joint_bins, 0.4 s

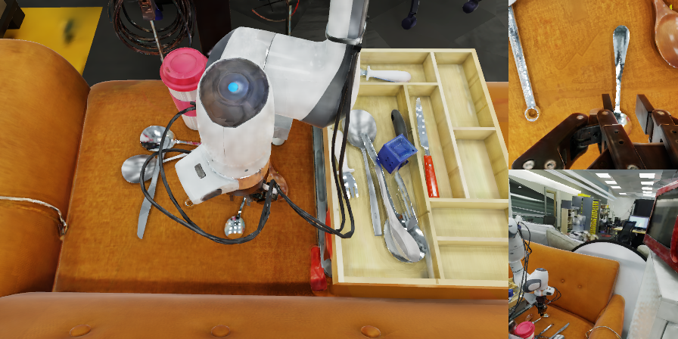R joints 15 81 -11 -90 39 162 0, 533 -5 47, -8 0 -100, 45 89 -4, 28. Camera 776 -18 634, -45 7 -89, 17 99 0

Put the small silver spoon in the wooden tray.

125 129 130 130 125 129 130 83
